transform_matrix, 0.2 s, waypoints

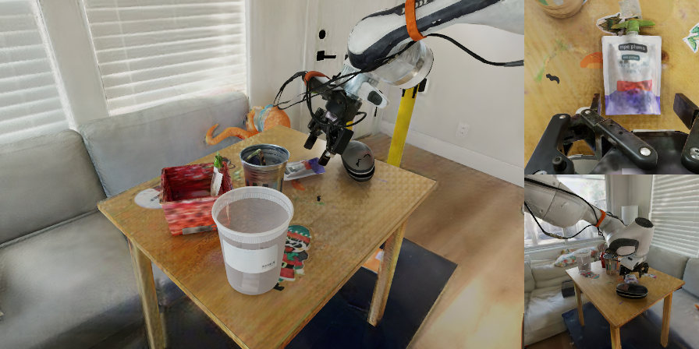R 639 -81 45, 28 34 -90, 77 -63 0, 85. Camera 328 590 435, 49 -70 -52, -82 -57 0
matrix: 0.567 0.775 0.280 0.639 0.694 -0.632 0.344 -0.081 0.444 -0.001 -0.896 0.045; gripper: 0.085

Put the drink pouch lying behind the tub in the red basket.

matrix: 0.558 0.782 0.280 0.644 0.699 -0.624 0.351 -0.075 0.449 0.000 -0.894 0.032
